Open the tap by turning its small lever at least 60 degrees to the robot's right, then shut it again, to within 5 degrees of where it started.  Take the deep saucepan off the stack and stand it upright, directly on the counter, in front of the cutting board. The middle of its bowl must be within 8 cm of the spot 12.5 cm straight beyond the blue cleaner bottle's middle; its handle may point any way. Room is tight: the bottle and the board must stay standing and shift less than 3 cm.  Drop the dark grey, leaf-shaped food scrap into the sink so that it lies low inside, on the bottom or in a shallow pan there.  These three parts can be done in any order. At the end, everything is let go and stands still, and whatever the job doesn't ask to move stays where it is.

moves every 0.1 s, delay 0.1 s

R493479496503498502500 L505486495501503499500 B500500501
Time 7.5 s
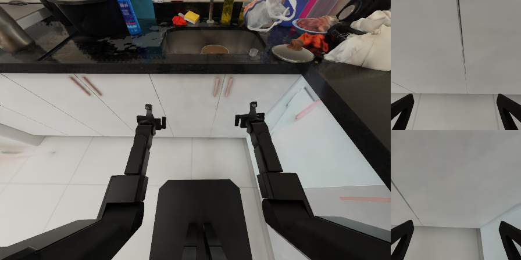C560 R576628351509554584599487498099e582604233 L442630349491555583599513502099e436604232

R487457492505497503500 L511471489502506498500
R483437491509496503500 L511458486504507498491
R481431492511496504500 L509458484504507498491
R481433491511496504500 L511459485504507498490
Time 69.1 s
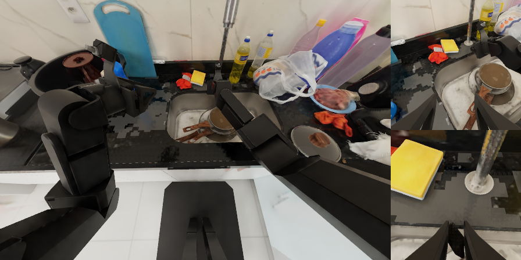C561 R523606382493559580600501508017e571589283 L464557317543540581588501452045e414600238

R501495502
R500497501
R500498501
hold
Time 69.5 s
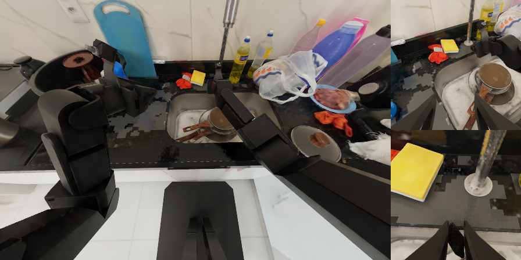C561 R523605382493558581600501508017e572589283 L464557317543540581588501452045e414600238

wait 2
R515500499497502500500
R530501497494503500500
R542500497493505500500
R531500499495504500500
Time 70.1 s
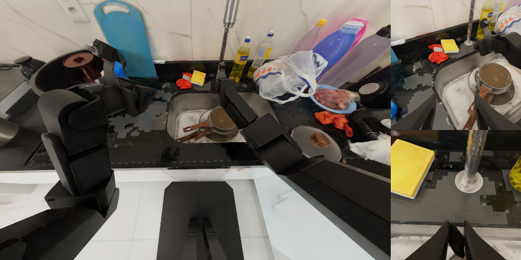C561 R530605381496563578600501505017e575588282 L464557317543540581588501452045e414600238

R524500498495503501500
R527502496493503502500
R538501496493504501500
R532500499495504500500
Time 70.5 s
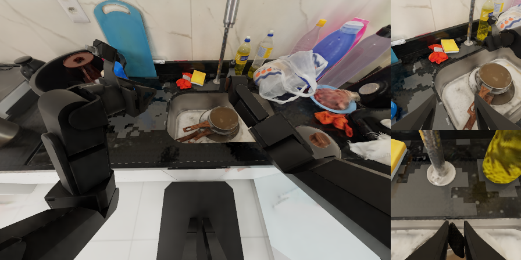C561 R541606379499570572600501500017e582586282 L464557317543540581588501452045e414600238

R527501497495504500500
R527505494492504501500
R536506493491504501500
R529503497495504500500
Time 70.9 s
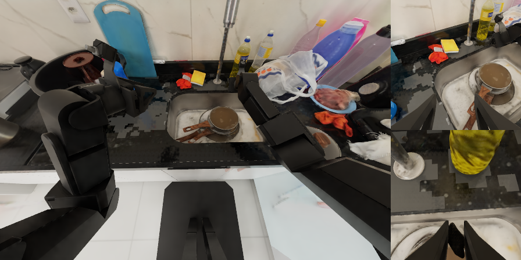C561 R553607378503577564600501495017e588584281 L464557317543540581588501452045e414600238

R523510493493504501500
R517521486488504502500
R522524485488505502500
R521519490491504501500
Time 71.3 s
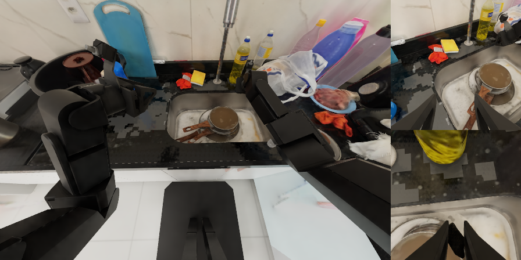C561 R560608375504582557600502491017e592583280 L464557317543540581588501452045e414600238

R517522489491504500500
R513526488490504501500
R513528488491504501500
R515529488491504500500
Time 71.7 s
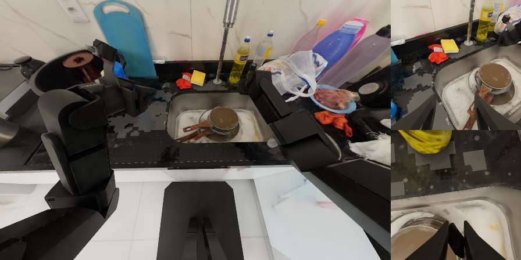C561 R564610372504586551599502489017e594582279 L464557317543540581588501452045e414600238

R515527488491504500500
R514524490492503500500
R513524490492503501500
R513525489492504500500
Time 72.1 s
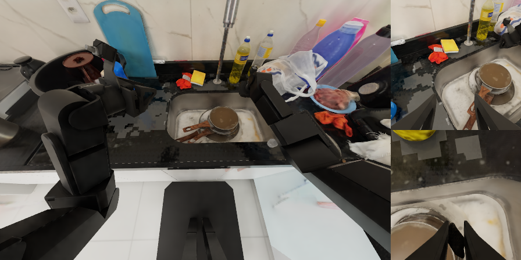C561 R566613370504588547599502487017e595582279 L464557317543540581588501452045e414600238

R513525489492504500500
R511523491493503500500e507497499
R511520493494503500528e507496500
R512517495495502497528
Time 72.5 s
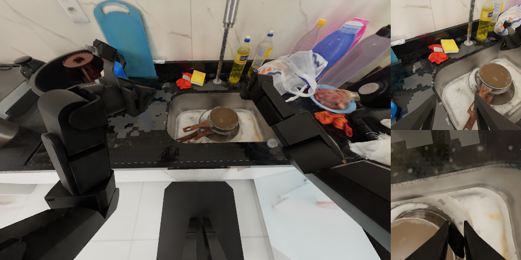C561 R567616368503591542599504485022e596582278 L464557317543540581588501452045e414600238

R508513497496502499517
R506514497496501499500
R507514497496502499500
R505511497497502499500
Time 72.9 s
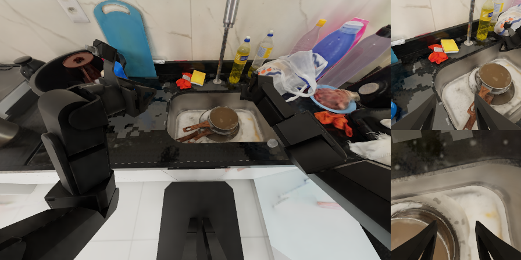C561 R569618367505591540599502484044e597581278 L464557317543540581588501452045e414600238

R502506499
R500504499
R500503500
R499502500
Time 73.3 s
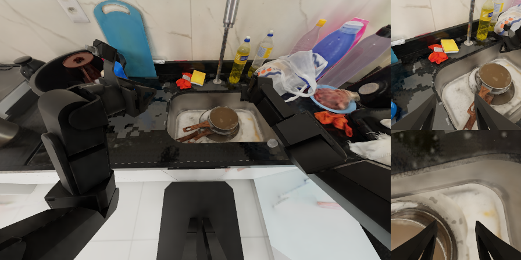C561 R570620367506592539598501483044e597581278 L464557317543540581588501452045e414600238

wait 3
R500494500e501494499 L500493500e499493501
R500487500e501487499 L500486500e499486501
R500480500e500480499 L500479500e499480501
R500474500e500474499 L500473500e500474501
R500469500e500470499 L500468500e499469501
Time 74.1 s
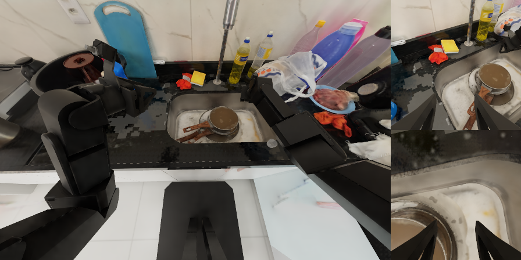C561 R570620367506592539599501483044e597581278 L464557317543540581588501453045e414599238

R500472500e500473499 L499472500e499472501
R499475501e500476499 L500475500e500476500
R499478500e500479499 L500479500e500479500
R500481500e500482499 L500481500e500481501
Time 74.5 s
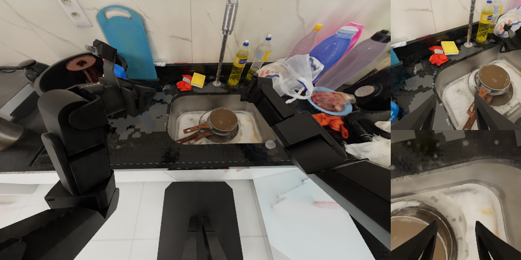C560 R574619364507592538598501481044e599580275 L467556316545540580587501451045e416598237

R499484500e500485499 L500484500e500484501
R499487500e500488499 L500487500e500487501
R499490500 L500490500e499490501
R499493501 L501492500e500493500
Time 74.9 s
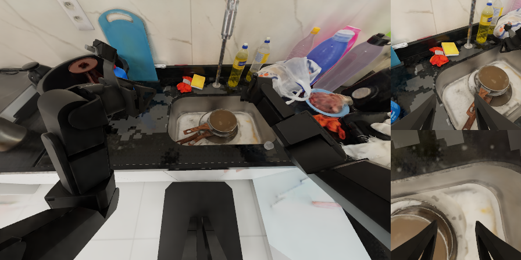C561 R572621364507592538598501481044e597583275 L465558316544541580588500452045e414601237

R500495501 L501496500e500495498
R500496500 L501496500e500495497
R500496500 L501496500e500495497
R500496500 L501497499e500495497
R499496500 L500498499e500495495
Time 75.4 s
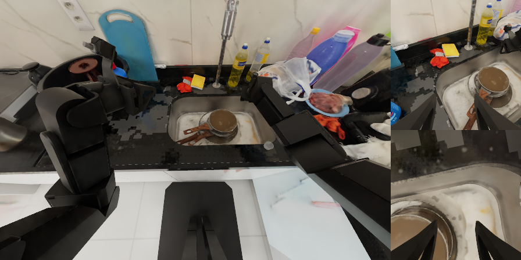C561 R572621364507592538598500481044e598582275 L465558316544540580588500452045e414601238

R499496500 Le501496495
R499497500 Le501496495
R499497500 L500498500e501496495
R498497500 L500498499e501496495
R498497500 Le502496495
R498497500 Le502496495
R498498500 Le502496495
R498498500 Le502496495
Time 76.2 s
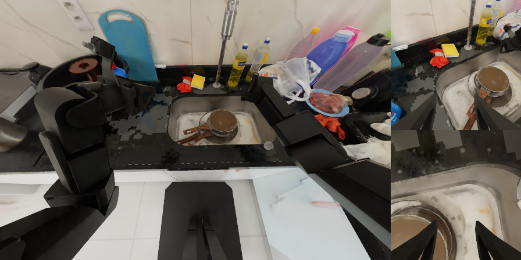C561 R572621364507592538598500481044e598582275 L465558316544540580587501451045e413601238

Le502496495
Le502496495
Le502496495
Le502496495
R500485501503499500500 L512510502498505501500
R501470502507499499500 L523520503497509503500
R503460503510499498500 L527529505495511504500e491493504
R504459502510498498500 L525534508493510504500e489492505
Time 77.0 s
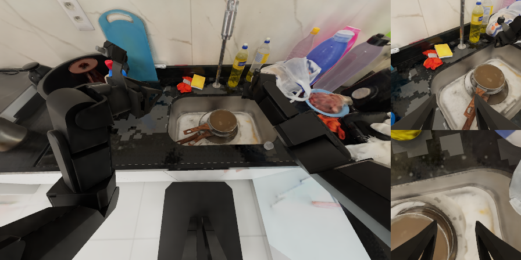C561 R572614364507590543598501482044e600581275 L471560315550541576582503444045e413600239

R504459501510498498500 L524537507492510507500
R505459500511499498500e517486498 L525533508494510505500
R507460496512499499500e521487494 L526531508495510504500
R509461492513497497500 L526533508494509505500e499495515
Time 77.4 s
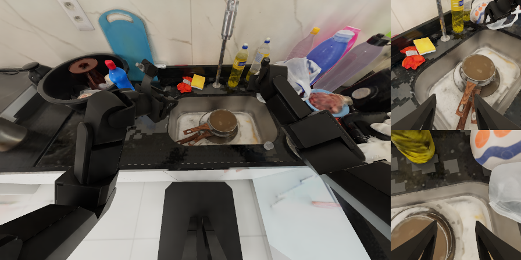C561 R574600364508584554599501483044e605579273 L482571316558549565572506431045e411598242

R508464490513497498500 L527532509494510504500e501494518
R509472485512498498500 L526532508495511506500
R514473483512499498500 L523534509494509506500
R514474482512498499500 L526533508494509505500
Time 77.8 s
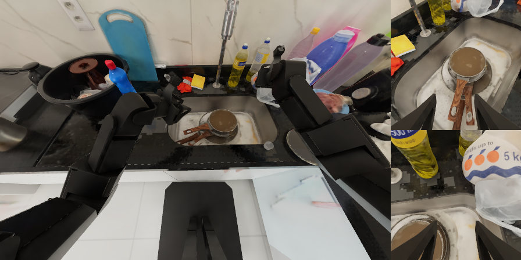C561 R577587360509573568599501487044e613576267 L492581318564555553560507420045e412597248

R514474482513498499500 L528531508494509504500
R514474481512498499500e520494475 L530531507494510504500
R513475481511498499500e520493475 L529531507495510504500
R514473482512498498500 L529532507494510505500
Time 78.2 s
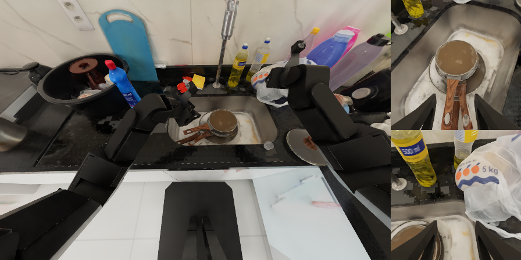C561 R582578353508560579599501490044e620575257 L503592319568562540547506412045e415596255

R513474481512498499500 L529533507494510505500
R514476480512498498500 L530531507495510504500
R509484488507499499500 L528533506494509505500
R504494495 L528534506495509506500
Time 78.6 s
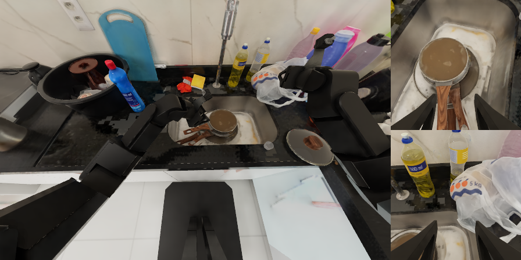C561 R588569346507547588600500492044e626573248 L513602321569567526532505405045e421595263

R500498500 L527533506496508505500
R501497500 L525535505496507505500
R501498500 L524537504496507506500
R501497501 L523536504496506506500
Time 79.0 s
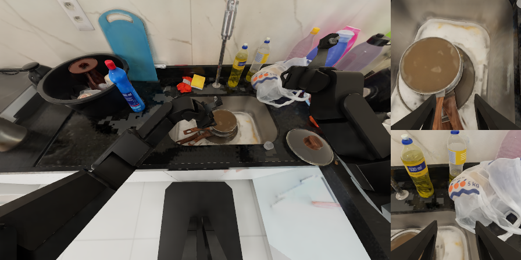C561 R588568346507546588600500493044e627573246 L523613322568572515519502402045e428593270

R500498501 L522535503497505506500
L520536502498505506500
L518534501497504505500
L512523501498502504500
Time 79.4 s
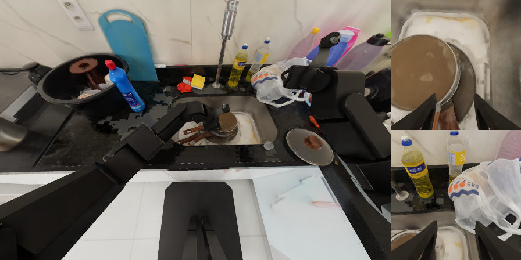C561 R589568346507546589600500492044e627573246 L531624323565575508511501401045e436592276

L509519501499502504500
L509519501499502503500
L511519501499502503500
L509517499499502503500
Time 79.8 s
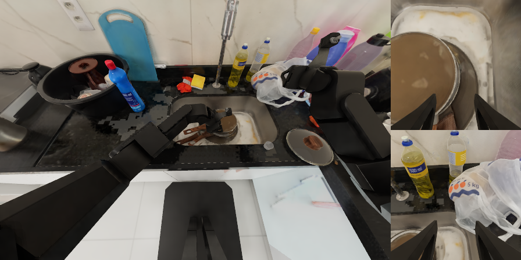C561 R588568346507546589600500492044e627573246 L534630323563577506508501400045e440591278

L508514499499502503500
L506512500499501503500
L507510500
L507511500500501502500
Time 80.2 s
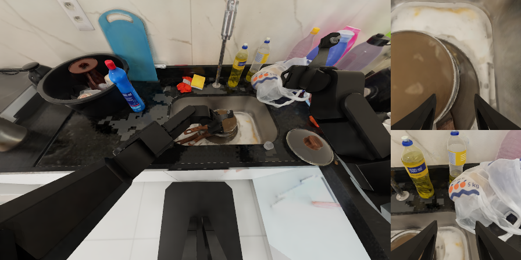C561 R588568346506546589600501492044e627573246 L536634323562578504506500400045e443590279

L506512499500502503500
L506509499499501503500
L504506500
L504504500
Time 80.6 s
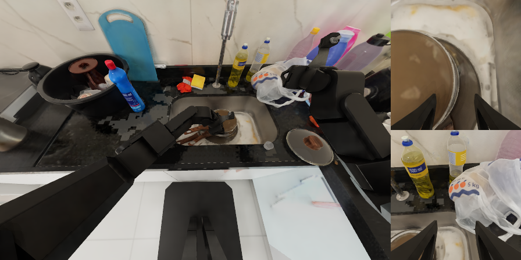C561 R588568346506546589600501492044e627573246 L537636323561579503505500400045e444590280

L503504500
L503504500
L503504499
L503504499
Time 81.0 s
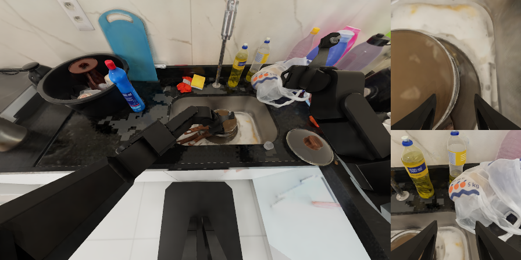C561 R588568346506546589600501492044e627573246 L537637323561579503505500400045e445590280

L502502499
hold
hold
hold
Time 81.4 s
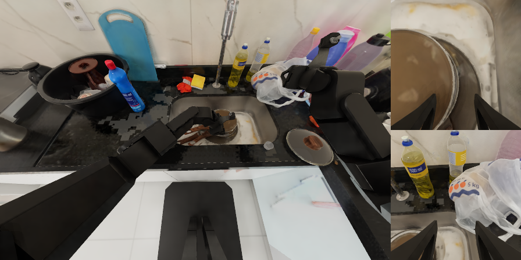C561 R588568346506546589600501492044e627573246 L538637323560580503505499400045e446590281

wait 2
L506507500
L512515500
L514518498
L511516499
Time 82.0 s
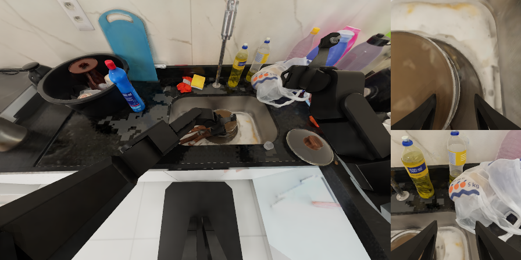C561 R588568346506546589600501492044e627573246 L541641323561580503504500400045e449590281

L507513501
L503508501
L503506500
L503505501
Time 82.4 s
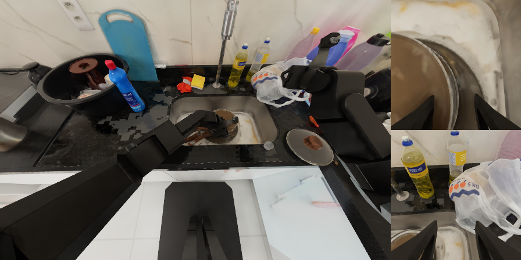C561 R588568346506546589600501492044e627573246 L544645323560580502504500400045e453589282

L504506501
L504506500
L504506500
L504506500e504494506
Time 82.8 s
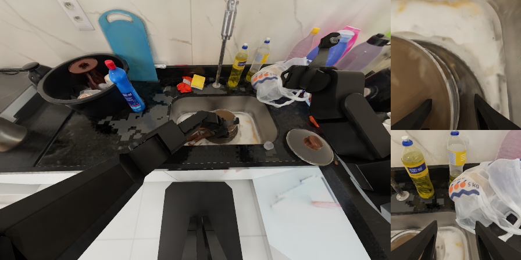C561 R588568346506546589600501492044e627573246 L546648323560580502504500400045e455589283

L503504501e502493506
L500500500500501500460
L500499499499500499460
L500499499499500499469
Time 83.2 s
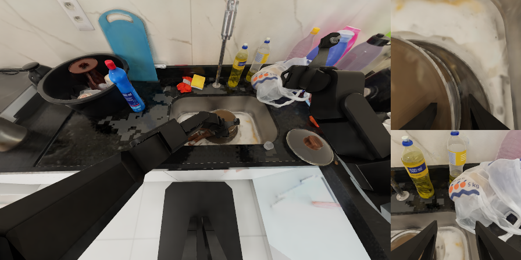C561 R588568346506546589600501492044e627573246 L547649324560580503504501400021e456587284

L499500498499500499489
L499502497499499500493
L499501498499499500493
L499500497499500499493
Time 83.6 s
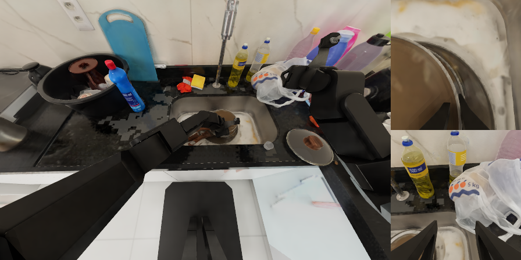C561 R588568346506546589600501492044e627573246 L547649324560580503504501400008e456587285

L499501497
L500501497
L500500497
L500500497
L500501498
L499501498
L500501498
L499501498
L499501498
L499501498
L499502498
L499501499
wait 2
L499487499501500502493
L499474499502500504493
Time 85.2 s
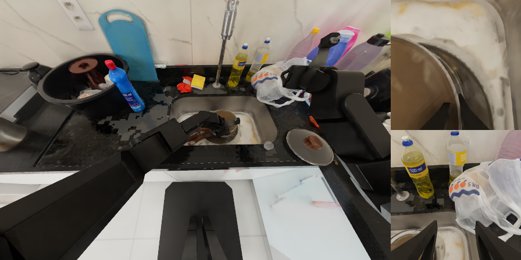C561 R588568346506546589600501492044e627573246 L547648323560580503504500400008e456587284

L501455503505500503493
L504438510507500503493
L506427514508499501495
L509419517509497499495
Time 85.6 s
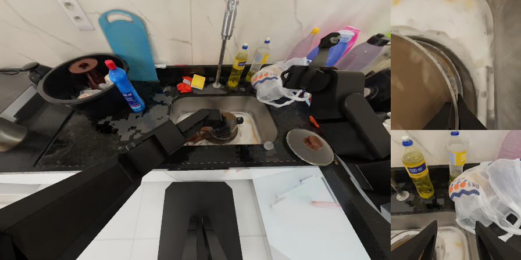C561 R588568346506546589600501492044e627573246 L544639320549587502505499400005e453589282

L504420525509491498500
L499424531510485498496
L494435533509482497496
L494444530508483496496e494487513
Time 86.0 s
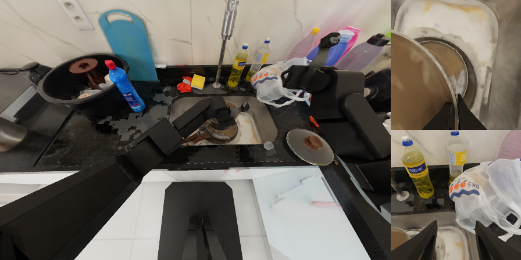C561 R588568346506546589600501492044e627573246 L541621324544589512522503402005e452589282

L491454528507482497496e493486514
L487458529507482500496
L489456530508482499496
L491453530508482497496
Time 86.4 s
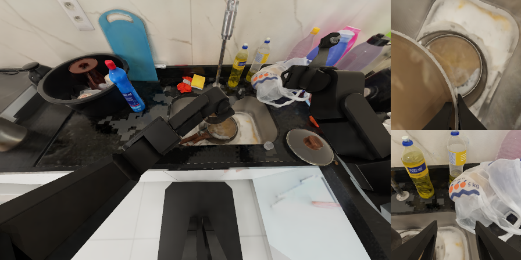C561 R588568346506546589600501492044e627573246 L535613331536590525548505412005e450588283

L492453528507482497496e500482517
L494454527507482497496e501479521
L491453529509484499496
L486455531508482499496
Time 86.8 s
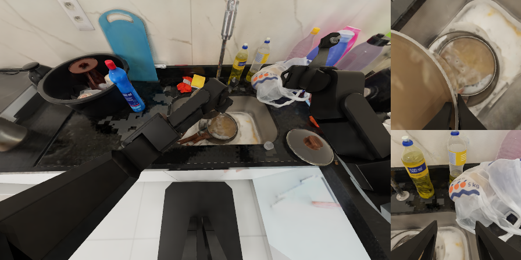C561 R588568346506546589600501492044e627573246 L529606339528590535570506429005e450586285

L484458531506481498496
L484456534507481498496e499472524
L484456536508482497496e496468528
L479460537508484501496
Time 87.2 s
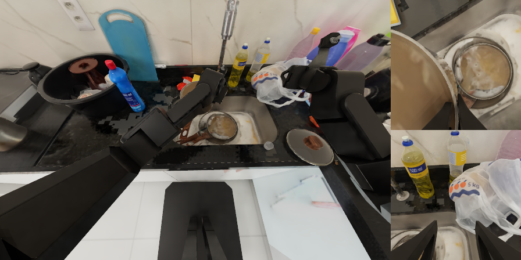C561 R588568346506546589600501492044e627573246 L521599346517589542588506452005e449583288

L479472529505487501496
L477477529504489501496
L474475533505488500496
L470472537506486501496
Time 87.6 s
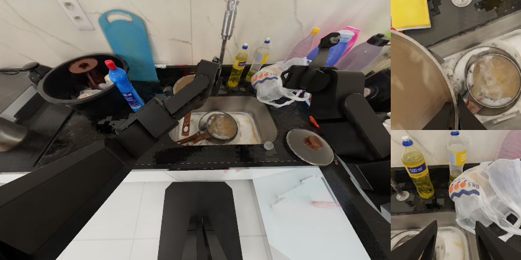C561 R588568346506546589600501492044e627573246 L513596354509589545594507467005e447577293

L468474537505487500496e487472518
L467474537506488500496e485471517
L464475538506489502496
L477477528505492501496
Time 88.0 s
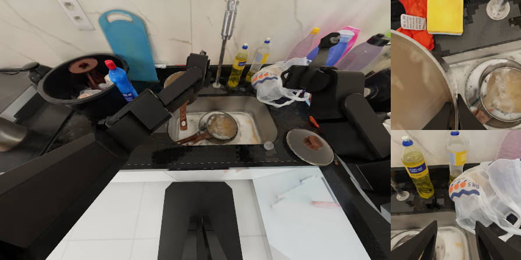C561 R588568346506546589600501492044e627573246 L501595363501589546598508483005e442572296

L479476528504492500496
L475474532505491499496e491473514
L466472538506488499496e489469516
L470472531506491503496
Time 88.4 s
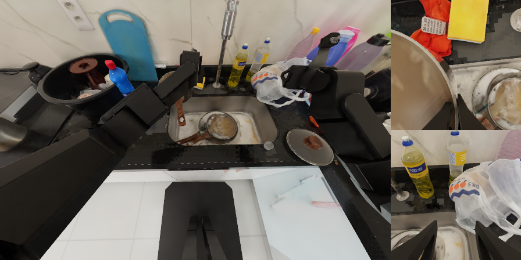C561 R588568346506546589600501492044e627573246 L493596370497589545600507493005e440569298

L474476528505491501496
L475477530505491500496
L471473534505490499496e496472513
L477470530505492499496e497471514
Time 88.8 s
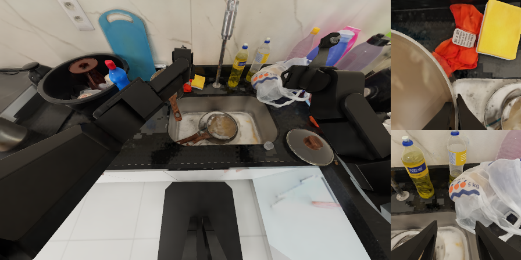C561 R588568346506546589600501492044e627573246 L483597376491589545600508504005e437565299

L477469528506493502496
L481473525505493501496
L483475523504493501496
L488472522505495499496
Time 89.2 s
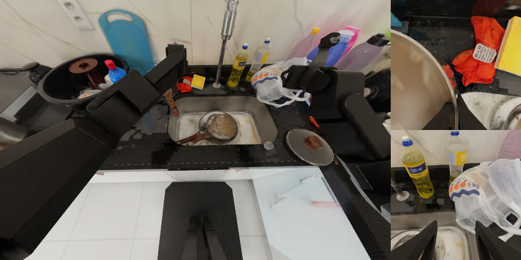C561 R588568346506546589600501492044e627573246 L474597382485589544599510513005e436560301

L492470520505496499496
L494470518505496499496e500476510
L495470518505497499496e500475510
L494469518506498502496
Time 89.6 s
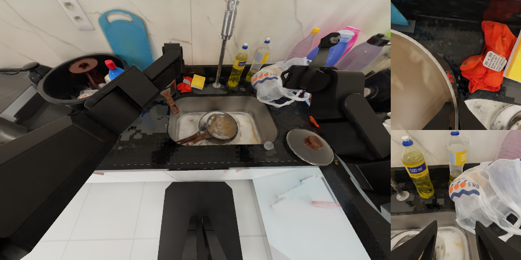C561 R588568346506546589600501492044e627573246 L471598385485589542598508518005e436558302

L491470518506497501496
L491472518505497501496
L494471516505497500496
L498469515506498499496
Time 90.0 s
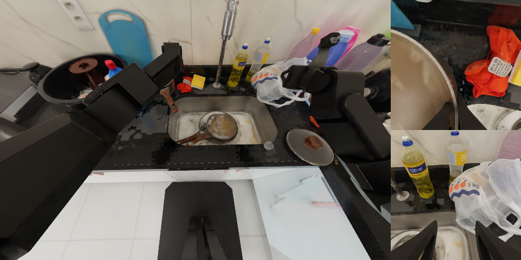C561 R588568346506546589600501492044e627573246 L468598387482589542597510520005e436556303

L502469513506499499496
L502470513505500499496e500482507
L502470512505500499496
L498468513506499501496
